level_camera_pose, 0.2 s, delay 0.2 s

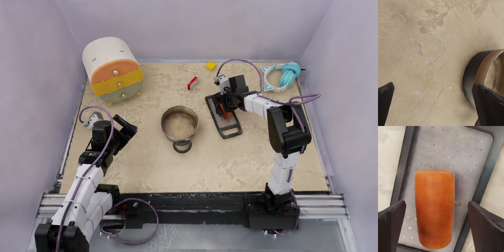R 167 932 600, -32 79 51, 85 0 53, 71. L -247 855 418, 1 64 77, 68 -57 46, 90. Camera 974, 0 88 47, 100 0 0
R542733400468579551585500553071 L438714354501564577568443546090

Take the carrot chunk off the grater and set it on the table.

R542735399468580551585500553071
